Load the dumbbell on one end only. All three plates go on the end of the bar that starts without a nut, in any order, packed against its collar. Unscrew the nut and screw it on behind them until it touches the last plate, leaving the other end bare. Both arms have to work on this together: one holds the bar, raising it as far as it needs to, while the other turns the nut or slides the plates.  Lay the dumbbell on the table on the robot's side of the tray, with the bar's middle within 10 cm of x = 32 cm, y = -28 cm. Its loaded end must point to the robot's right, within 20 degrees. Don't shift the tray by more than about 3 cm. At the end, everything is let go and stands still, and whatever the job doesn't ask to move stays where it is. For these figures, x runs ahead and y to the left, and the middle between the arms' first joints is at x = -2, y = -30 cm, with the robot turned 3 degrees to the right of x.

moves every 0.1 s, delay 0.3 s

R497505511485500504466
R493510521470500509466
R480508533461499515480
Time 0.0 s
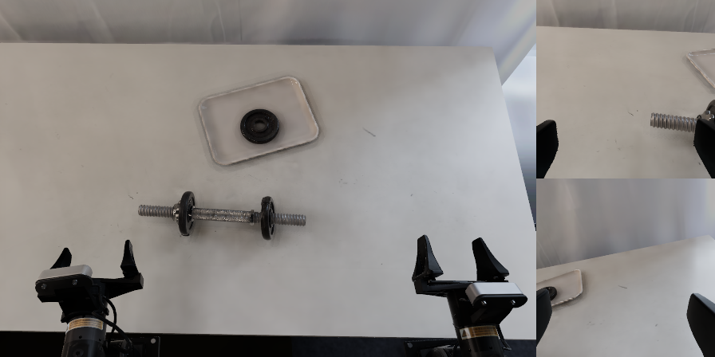C566 R576681304494510599596527503100 L423690304488536593599502512100

R469505539459498519500
R452505538462497518500
R442506535465497517500
R435506528470497512500
R431506523474496510500
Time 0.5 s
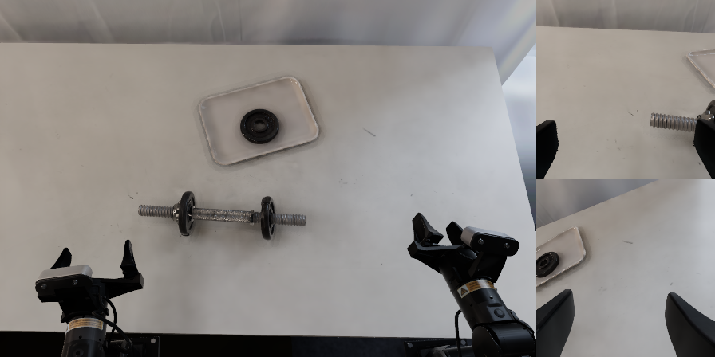C566 R567683316484553583589545489066 L423690304488536593599502512100

R431506516477497508500
R430507512479497505500
R429508508481499504500
R428508505482501504500
R429509503484503503500
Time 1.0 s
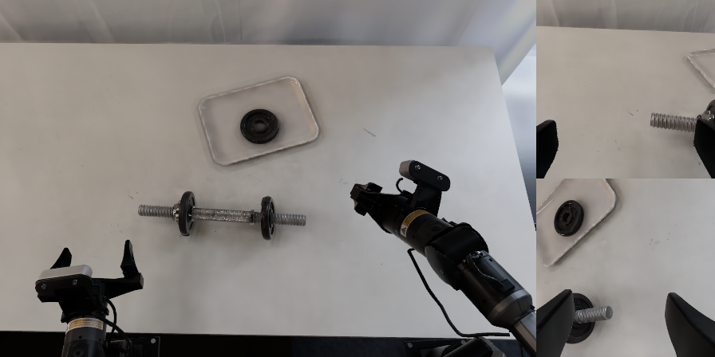C566 R539686326470577556583550476066 L423690304488536593599502512100

R430510502485504501500
R431512501487505501500
R432514500488507501500
R432516499489509501500
R432518499489511500500
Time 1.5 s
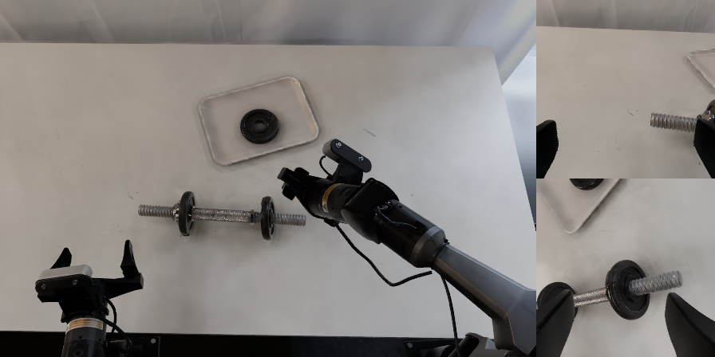C566 R508689328466586539579548462066 L423690304488536593599502512100

R434522498489515500500
R436525497489518500500
R450526497490519500500
R463525498492518499500
R482517499496511498500
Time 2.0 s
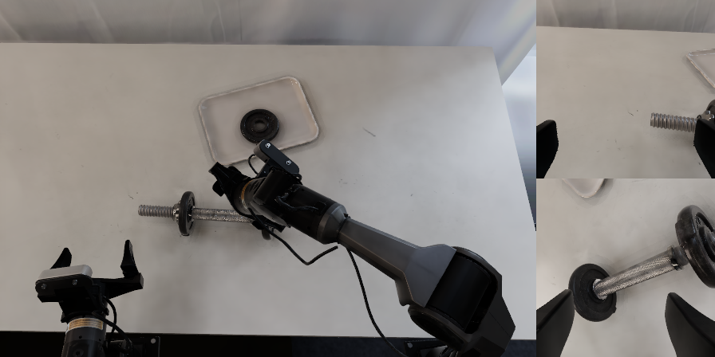C566 R481695328469590530571544445066 L423690304488536593599502512100

R494509501498506498500
R501503502
R502500503
R502500502
R502501502
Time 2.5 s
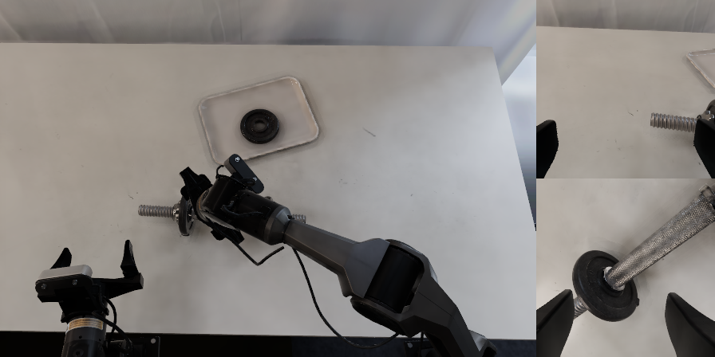C566 R468703327473592527560538429066 L423690304488536593599502512100

R502501502
R502501502
hold
hold
hold
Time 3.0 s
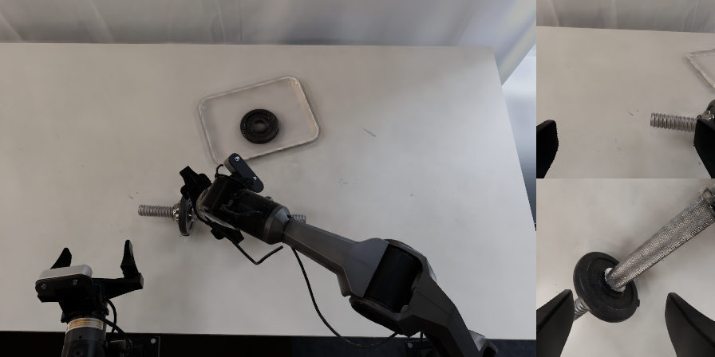C566 R468703327474593527560538429066 L423691304488536593599502512100

R499512501
R499524502501501500500
R497534504
R495539505501502500500
R493538506
R491536508
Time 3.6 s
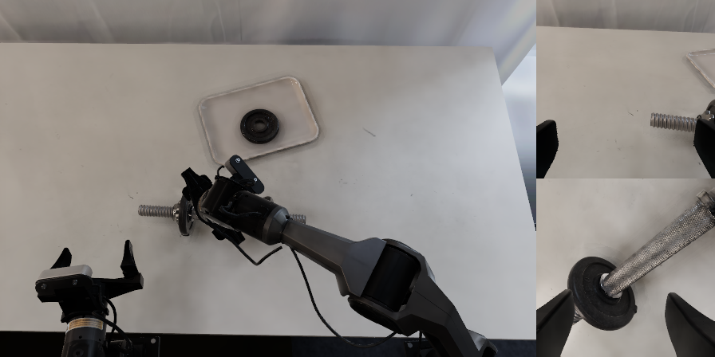C566 R469708328476593528560537429066 L423691304488536593599502512100

R491528507
R492522507
R494511505
R494502504
R495498503
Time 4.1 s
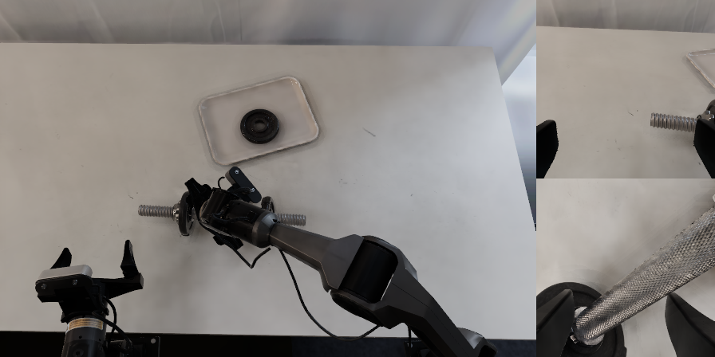C566 R467723330478594528559535428066 L423691304488536593599502512100

R495498502
R496498502
R496498502
R497499501
R498499501
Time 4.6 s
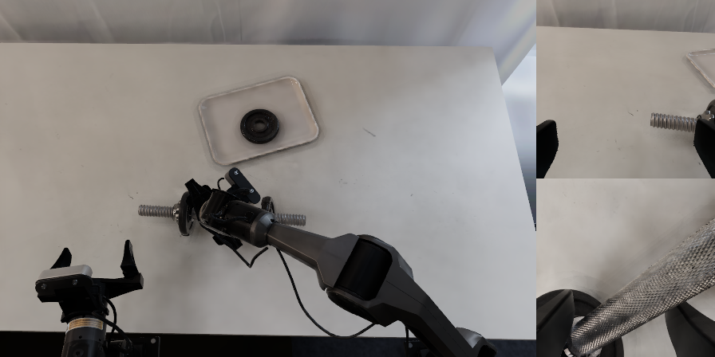C566 R467724331478593528559536428066 L423691304488536593599502512100

hold
hold
hold
R500500500500500500460
R500500500500500500460
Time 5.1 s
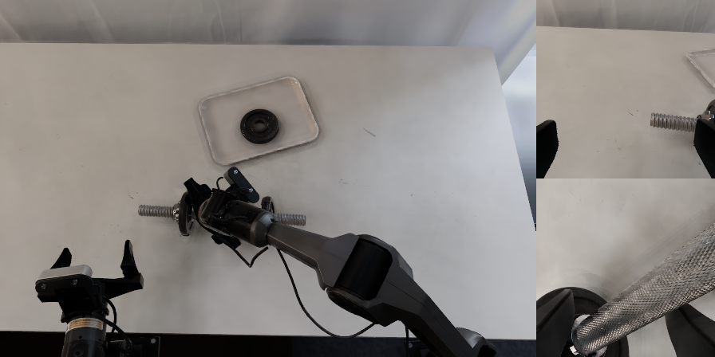C566 R466724331476593529559538428066 L423691304488536593599502512100

R500500500500500500460
R500500499501496499460
R501501497501496498466
R500502495500497498472
R501494496499500499476
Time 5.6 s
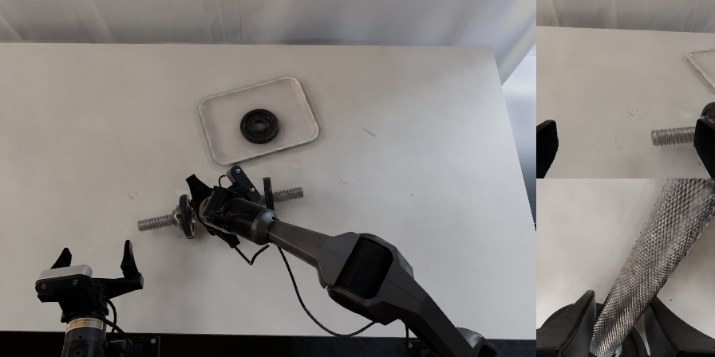C566 R466723333475592530556539426029 L423691304488536593599502512100

R501487496498504501476
R500479497498504501476
R499471497498503501490
R498472499499502502490
R494473502502500504490
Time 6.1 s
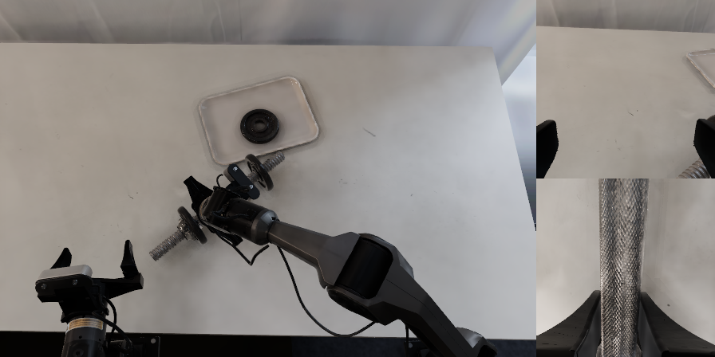C566 R467724332477593530561538430025 L423691304488536593599502512100

R491473506504500506490
R490473507504500506490
R490473507504500506490
R490473507504500506490
R491474507504499506490
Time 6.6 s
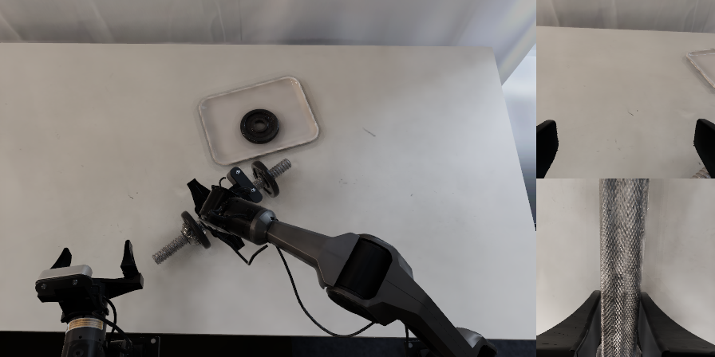C566 R469724329482595525560531426025 L423691304488536593599502512100

R491476507504499506490
R492478506504500506490
R492479506503500506490
R493481505503500505490
R493482505503500505490
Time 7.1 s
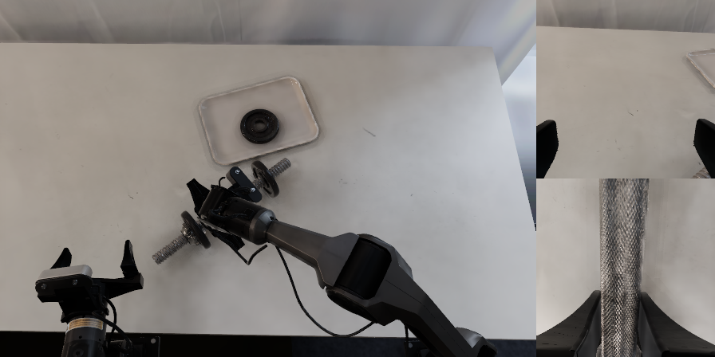C566 R469723330482595525560531426025 L423691304488536593599502512100

R493483504503500504490
R494484504503500504490
R494485503502500504490
R495485504502500504490
R495486503502500504490
R495486503502499503490
R496487502502499503490
R496487502502499503490
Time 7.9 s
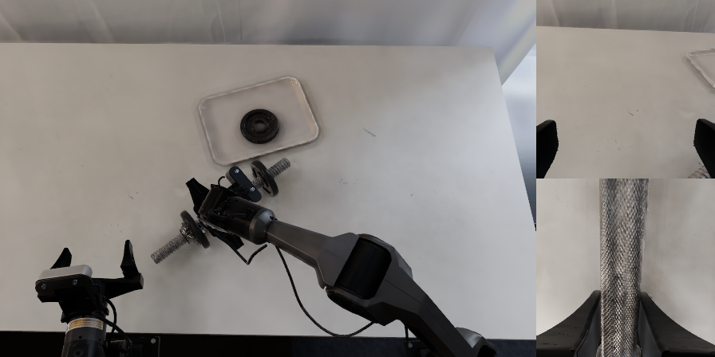C566 R468723330482595525560531426025 L423691304488536593599502512100

R498487501502499503490
R498487501502500502490
R498487501502500502490
R499488501
R499488502
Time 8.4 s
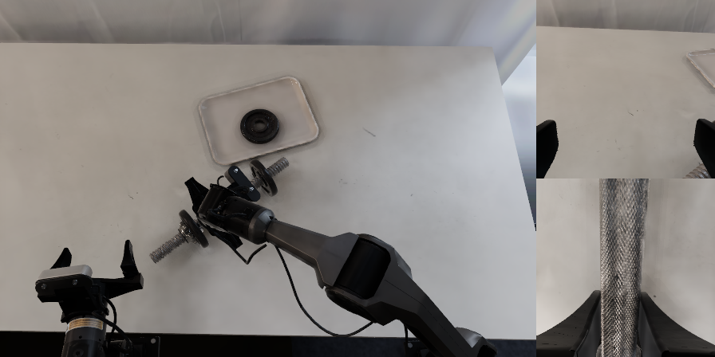C566 R468723330481595526560532426025 L423691304488536593599502512100

R499487502
R499488501
R499488501
R499487501
R499487501
R499487501
R513487499 L500500500500500500490
R528488497 L500500500500500500490
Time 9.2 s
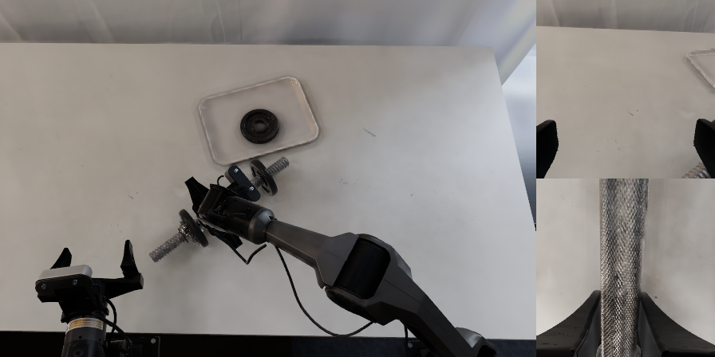C566 R468723330481595526559532426025 L423691304488536593599502512100

R539487494500500503490 L500500500500500500495
R546488494499502502490
R548490496498503502490
R546491497499503502490
R544493497499503502490
R542499496
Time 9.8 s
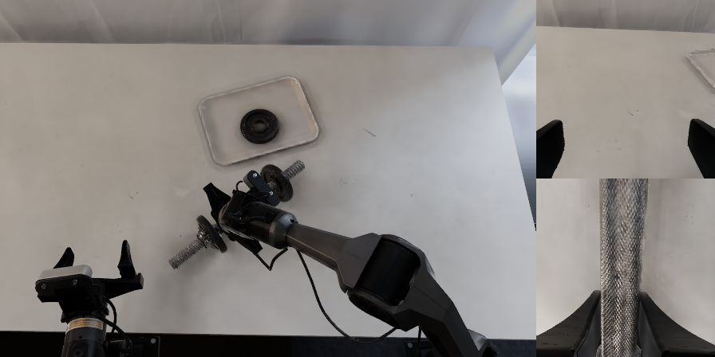C566 R482723327482595525560531427025 L423691304488536593599502512091

R540510495497501500490
R539525495495500497490
R542540494491499497490 L508492512487505501500
R545548492487499498490 L516485524474510502500
R546548490485500501490 L537475527476521505500
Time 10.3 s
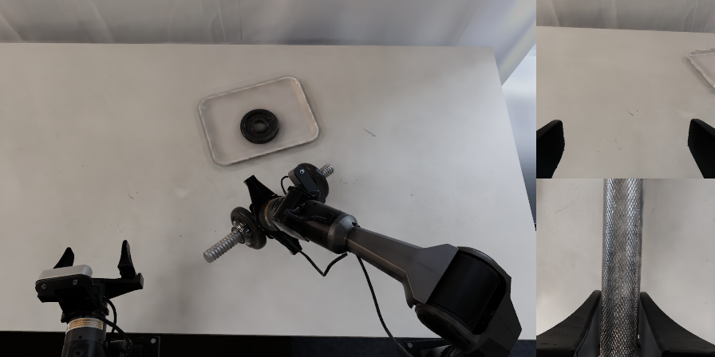C566 R499709326475592529554539425025 L423691304488536593599502512091

R544544491485500503490 L553472524484530507500
R534539494488500502490 L565478514489534508500
R525540495489501501490 L568482507491535508500
R515537497487503502490 L569485502491533508500
R510533500485503503490 L570486500492532508500
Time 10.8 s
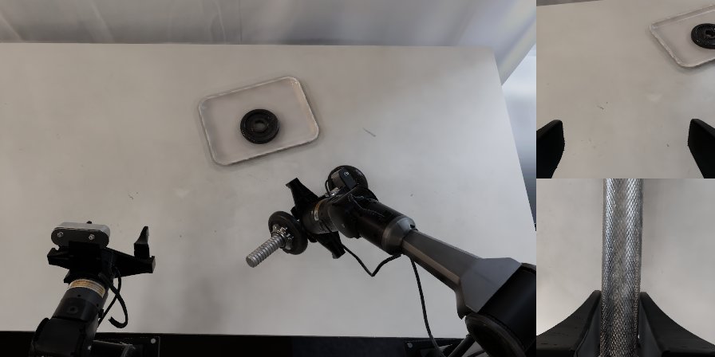C566 R517710322468592521554536424025 L438683312512560579598508480091

R508529502482504506490 L572489498492530509500
R507526502480503508490 L572490497493528511500
R506524502479503509490 L572493496494525512500
R505523502478503510490 L571495495494522513500
R502524501479502509490 L570500496495519513500
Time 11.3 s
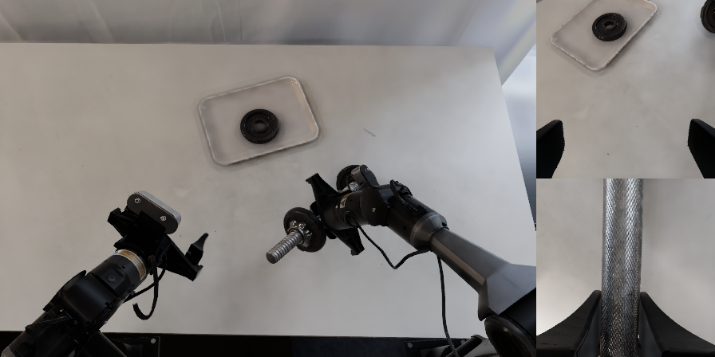C566 R522707323459590516552537423025 L468678311536571560577514437091

R500526500480502509490 L570503497496517514500
R497529499480502507490 L568512500497514516500
R495531497480503507490 L566518503497511518500
R493534495481503505490 L549524507498506517500
R491535493481503505490 L532526509498503516500
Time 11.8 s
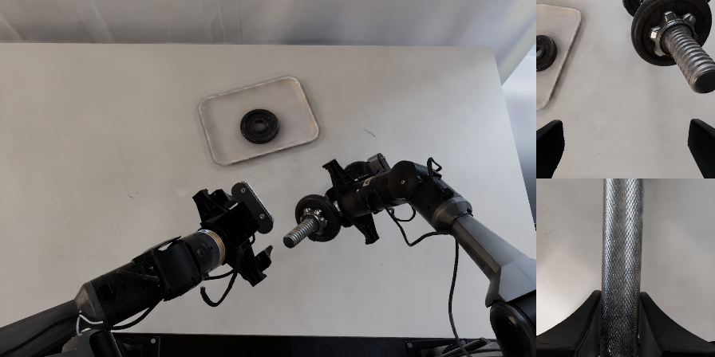C566 R526702326450586510549537421025 L494679310536582544554520418091

R489536493481503504490 L515516507499500510500
R489536493481503504490 L506507503500500505500
R489536493481503504490 L502499501
R490536492481503504490 L502497500
R490535491482503503490 L502497500
